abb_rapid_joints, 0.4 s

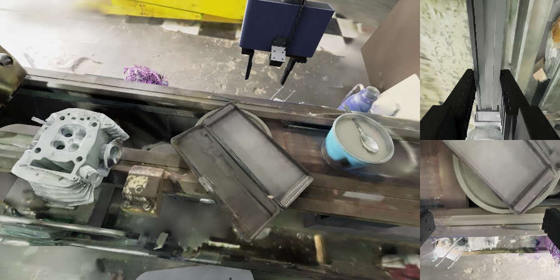R joints 46 83 10 -44 96 108 -128, 677 -191 176, -19 4 -98, 21 98 0, 77. L joints -46 12 -6 -109 -74 80 69, 625 651 158, 47 12 -87, -87 20 -44, 14. Base. Head -6 60. Camera 330 -9 491, 50 -10 -86, -9 -99 7
T_ROB_R: MoveAbsJ [46.0,82.9,9.6,-44.2,95.7,108.4,-128.0], vmax, fine, tool0;
T_ROB_R: g_MoveTo 77.1;
T_ROB_L: MoveAbsJ [-45.5,11.8,-5.9,-109.0,-74.0,79.7,68.5], vmax, fine, tool0;
T_ROB_L: g_MoveTo 14.5;
Set_base [0.0,0.0,0.0];
Set_head [-6.1,60.0];

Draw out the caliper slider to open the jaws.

T_ROB_R: g_MoveTo 77.6;
T_ROB_L: MoveAbsJ [-44.3,10.6,-5.3,-106.9,-73.3,76.0,70.8], vmax, fine, tool0;
T_ROB_L: g_MoveTo 0.0;
Set_base [0.0,0.0,0.1];
